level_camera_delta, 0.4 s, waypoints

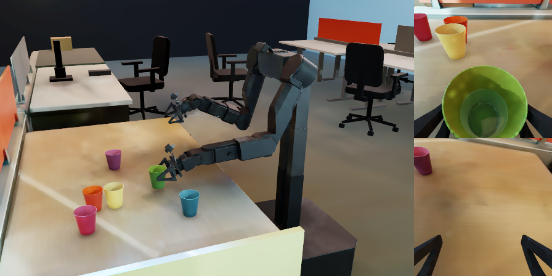R -209 632 2048, -84 50 -21, -32 -15 94, 99. L -206 719 1516, -89 35 -28, -31 -1 95, 71. Base. Camera 787, 0 34 94, 100 0 0

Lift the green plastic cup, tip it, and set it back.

R500500500500500500500 L498514503499500500459 B500500500
